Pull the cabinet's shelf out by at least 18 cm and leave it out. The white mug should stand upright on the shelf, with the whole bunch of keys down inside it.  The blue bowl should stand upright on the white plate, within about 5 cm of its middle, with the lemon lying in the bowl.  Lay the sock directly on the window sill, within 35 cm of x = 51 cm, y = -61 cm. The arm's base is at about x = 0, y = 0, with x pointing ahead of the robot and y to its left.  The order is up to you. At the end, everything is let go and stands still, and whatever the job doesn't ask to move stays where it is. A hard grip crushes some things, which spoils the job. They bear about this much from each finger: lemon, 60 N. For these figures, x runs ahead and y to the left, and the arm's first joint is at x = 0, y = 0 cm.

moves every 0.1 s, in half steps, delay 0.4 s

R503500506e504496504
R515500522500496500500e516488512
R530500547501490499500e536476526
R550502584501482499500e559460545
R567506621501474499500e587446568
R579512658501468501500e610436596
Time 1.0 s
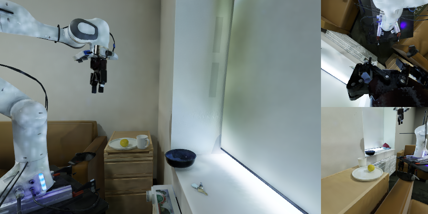C507 R425509449495599486434507575088e336456386

R589526691501464501500e631436624
R592542720501460501500e643442649
R588564744500456503500e650456673
R563550684500466503500e615472637
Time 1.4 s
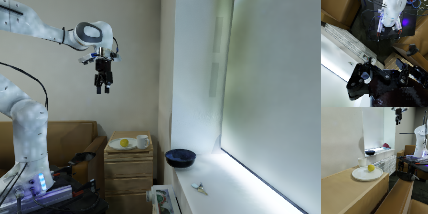C507 R429510456498599487430508571088e340453388

R555568698502464504500e613488648
R545586717504460504500e612506661
R534614752507454504500e614526682
R521592696504466504500e589526648
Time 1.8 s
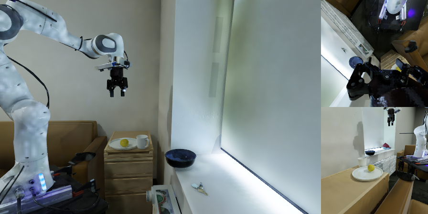C507 R441518488502599488417508555088e358445406

R510616705503464506500e586544659
R496636711506462506500e578562665
R479660728509456505500e573582676
R483624674507468504500e552570637
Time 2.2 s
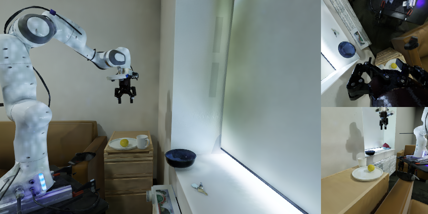C507 R445531517504599491408507538088e372444426

R473638668506470506500e543582637
R466642658509470505500e535592629
R453650660509468505500e527602628
R443656650509468505500e520606621
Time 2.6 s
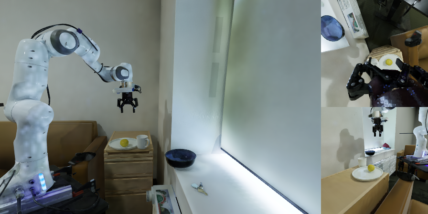C507 R442552545503600493402505520088e383451448

R445644630507472504500e514602607
R456614604507478504500e509588583
R475574576507486504500e506564555
R493532551507492501500e504538531
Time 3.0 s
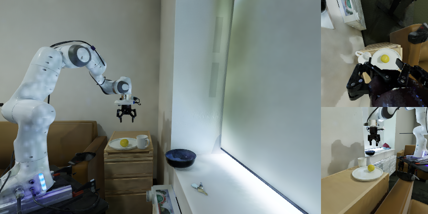C507 R434574565502600496400502505088e387463465

R504504537507494501500
R506490525506496500500
R505488521
R503492517
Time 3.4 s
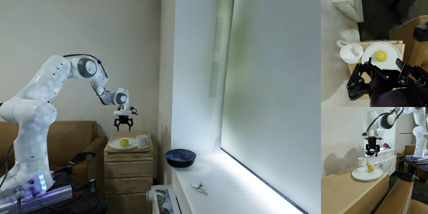C507 R426593577500600497400500495088e388474477

R502494516
R502496513
R502498510
R500502506
